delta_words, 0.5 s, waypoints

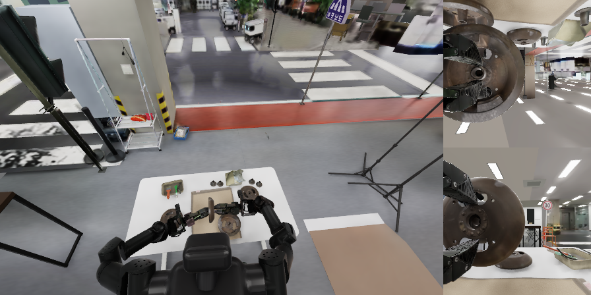R -46 1099 479, -100 0 -6, 0 100 0, 57. L -71 1100 475, 90 -1 43, -1 -100 0, 24. Camera 1278, 0 73 69, 100 0 0

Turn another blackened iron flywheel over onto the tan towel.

R right 1 down 1 near 1 tipaway 0 open 15 L right 1 near 2 tipaway 0 close 24
